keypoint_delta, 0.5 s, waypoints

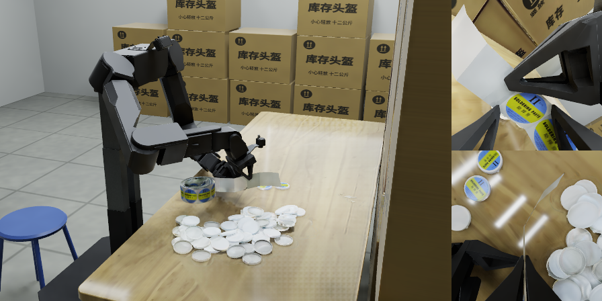R 80 685 1615, 39 90 19, 45 0 -89, 1. L 46 706 1611, 48 -1 -87, -62 -71 -33, 60. Camera 792, 0 34 94, 100 0 0

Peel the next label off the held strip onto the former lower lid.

R500502500500500499496500507 L500500500517516508488484493
